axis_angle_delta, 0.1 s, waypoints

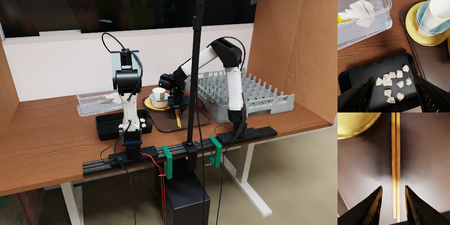R 259 -37 44, 24 -5 -97, -26 -97 -1, 34. L 313 188 171, 48 -15 -86, -29 -96 0, 60. Camera -823 367 688, 83 -27 -49, -31 -95 0

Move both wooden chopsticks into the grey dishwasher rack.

right position: -0.2 -0.2 -1.6; rotation: -0.60 0.73 0.31 2.2; gripper: 3.3
left position: 0.0 -0.1 0.0; rotation: -0.78 -0.15 -0.61 0.9
